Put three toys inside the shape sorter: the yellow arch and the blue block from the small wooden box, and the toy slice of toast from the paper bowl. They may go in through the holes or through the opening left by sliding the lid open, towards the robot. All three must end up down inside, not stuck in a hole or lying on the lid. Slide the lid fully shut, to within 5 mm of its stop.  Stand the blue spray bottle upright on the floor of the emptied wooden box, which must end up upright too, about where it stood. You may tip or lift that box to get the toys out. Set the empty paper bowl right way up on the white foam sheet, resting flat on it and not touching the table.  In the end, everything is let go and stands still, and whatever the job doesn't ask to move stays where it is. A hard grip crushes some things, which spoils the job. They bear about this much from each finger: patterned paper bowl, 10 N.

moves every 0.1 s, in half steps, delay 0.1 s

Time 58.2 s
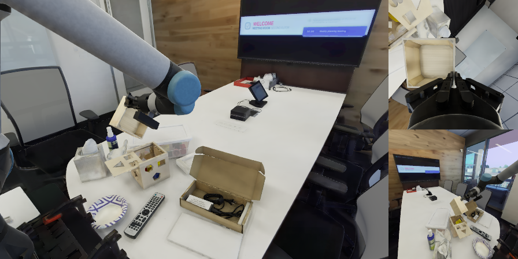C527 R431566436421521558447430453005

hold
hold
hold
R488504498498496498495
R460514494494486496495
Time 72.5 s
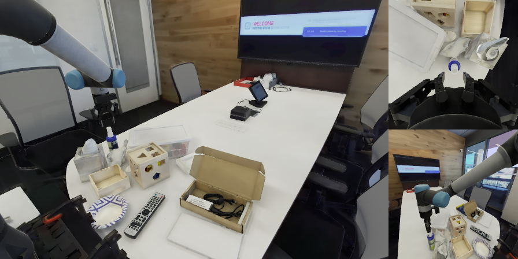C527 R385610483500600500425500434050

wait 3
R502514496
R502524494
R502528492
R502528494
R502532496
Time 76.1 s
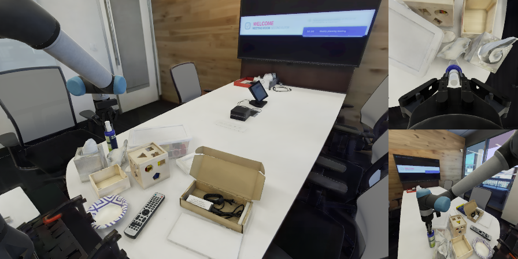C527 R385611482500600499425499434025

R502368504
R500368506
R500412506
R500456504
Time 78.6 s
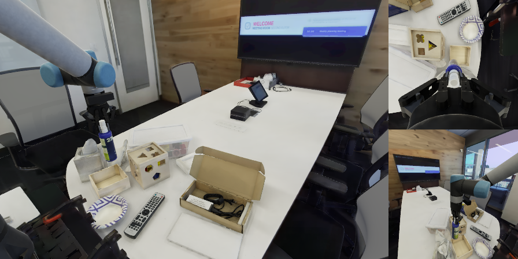C527 R402597432500600500425500434025

R504520432
R500512468
R500506490
R500504496
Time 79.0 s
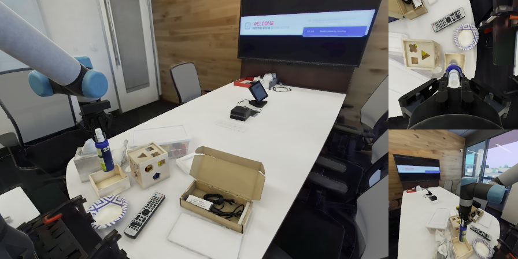C527 R402599424500600500425500434025

R498504496
R498504496
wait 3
R500526502
R502580502
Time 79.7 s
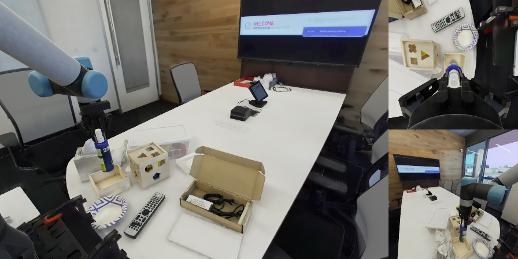C527 R402600424500600500425500434025

R500626500
R498618494
R498564494
R498518496
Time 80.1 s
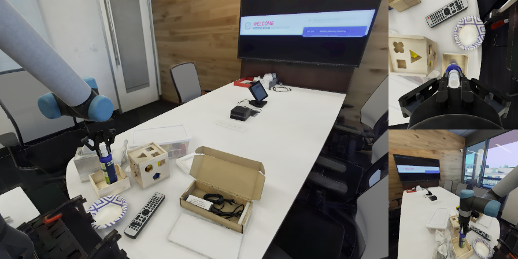C527 R402619424500600500425500434025

hold
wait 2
R500514500
R500526500
R500528500
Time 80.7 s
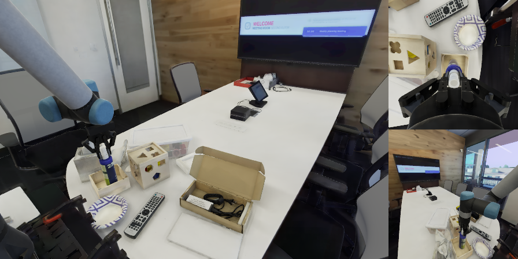C527 R402620424500600500425500434025

R498522498
R498514498
R498512498
R500506500
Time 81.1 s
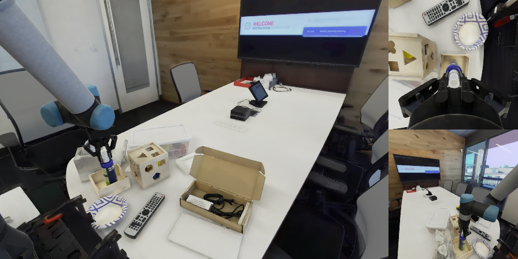C527 R402623424500600500425500434025

R500506500
R500504500500498500527
R500504500500500500527
R500502500500500500527
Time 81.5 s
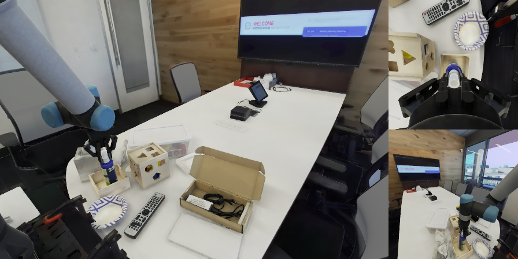C527 R402624424500600500425500434035

R498502500498500500516
R498502500498498500505
R500500500
hold
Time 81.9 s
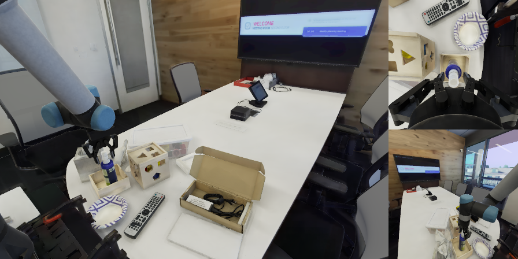C527 R402624424500600499425500433052

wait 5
R500496500
R500494500
R500450500
R500410500
R500394502
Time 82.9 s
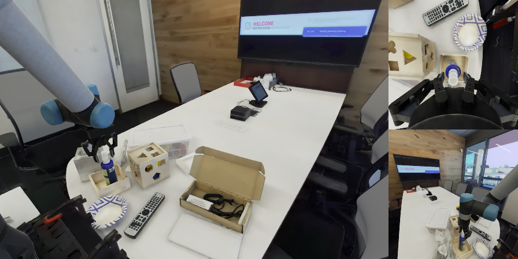C527 R402616423500600499425499433052

R500414502
R500422502502500500480
R502418502502500500480
R502446502502500500481
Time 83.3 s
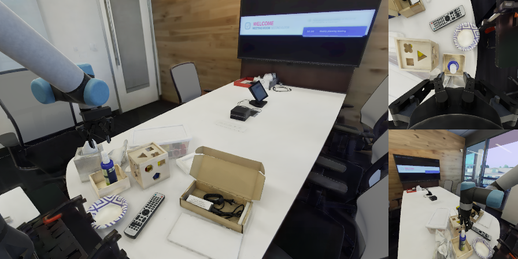C527 R402601423500600500425500433037

R502478502500500500495
hold
hold
hold
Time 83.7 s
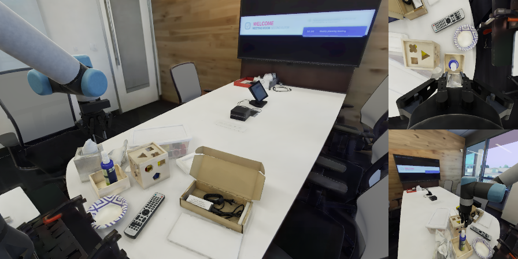C527 R402598424500600500426500433032

hold
R518516494492502504500
R566558474474506518500
R622608444454512538500
R654638410444516560500
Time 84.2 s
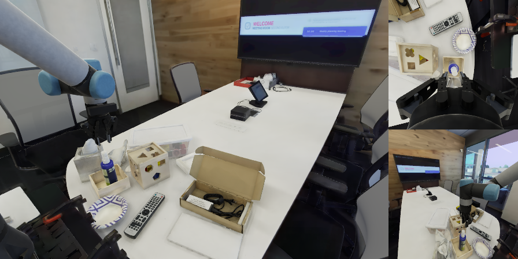C527 R416610417484597481424476439032

R646634388448520572500
R616608390462520570500
R570570422478516550500
R530532464490508522500
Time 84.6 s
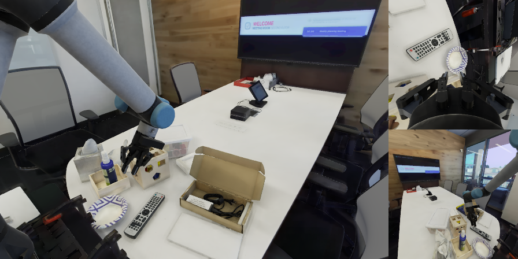C527 R435627400449578465435438456032

R506508490498502506500
hold
hold
hold
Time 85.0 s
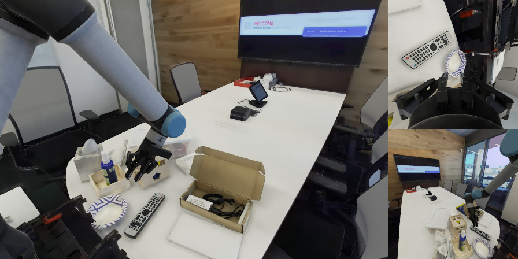C527 R436628399446576464437436457032

hold
R492540496
R478610486
R468636480
R476588484
